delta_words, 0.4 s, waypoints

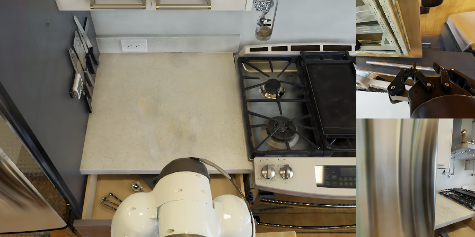R -157 1315 323, 20 82 54, -98 17 10, 61. Camera 1245, 0 83 56, 100 0 0

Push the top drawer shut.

R left 1 down 27 away 24 tipnear 1 cw 1 open 1
